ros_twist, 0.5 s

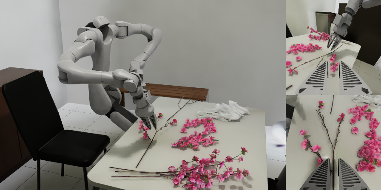R 448 -289 85, 20 39 -90, 98 -5 20, 25. L 311 -100 161, 44 -80 -40, -84 -52 11, 35. Camera 908 -1736 831, -32 88 -34, 94 34 0

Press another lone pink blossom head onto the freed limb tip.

right_twist: {linear: {x: -0.003, y: -0.010, z: 0.020}, angular: {x: 0.00, y: 0.00, z: 0.00}}
right_gripper: {position: 0.026}
left_twist: {linear: {x: 0.000, y: -0.001, z: 0.001}, angular: {x: 0.00, y: 0.00, z: 0.00}}
left_gripper: {position: 0.036}
